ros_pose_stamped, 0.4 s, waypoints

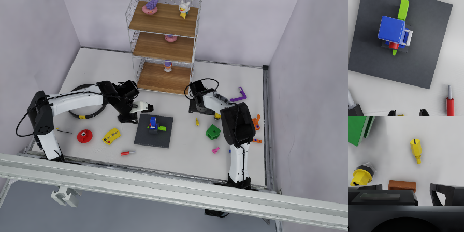R 390 -213 57, 39 -4 -92, 1 100 -4, 81. L 229 82 147, 9 -32 -94, -97 -25 0, 21. Camera -390 -180 1202, 53 7 -84, 15 -99 1
right_pose: {position: {x: 0.3900, y: -0.2130, z: 0.0569}, orientation: {x: -0.001, y: 0.980, z: -0.021, w: 0.198}}
right_gripper: {position: 0.0814}
left_pose: {position: {x: 0.2288, y: 0.0822, z: 0.1466}, orientation: {x: 0.780, y: -0.603, z: 0.134, w: 0.102}}
left_gripper: {position: 0.0206}

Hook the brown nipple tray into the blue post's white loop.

right_pose: {position: {x: 0.4067, y: -0.2165, z: 0.0649}, orientation: {x: 0.034, y: 0.969, z: -0.010, w: 0.245}}
right_gripper: {position: 0.0815}
left_pose: {position: {x: 0.2282, y: 0.0817, z: 0.1463}, orientation: {x: 0.779, y: -0.604, z: 0.133, w: 0.102}}
left_gripper: {position: 0.0215}
